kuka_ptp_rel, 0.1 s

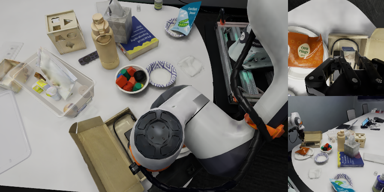R joints 60 38 -10 -98 8 136 95, 426 524 98, 0 0 -100, 76 65 0, 30. Camera 440 581 666, 4 -45 -89, -100 -8 0

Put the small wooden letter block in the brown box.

PTP_REL {A1 -0.12, A2 1.02, A3 0.14, A4 0.06, A5 0.22, A6 1.03, A7 -0.16}
GRIP(0.0)
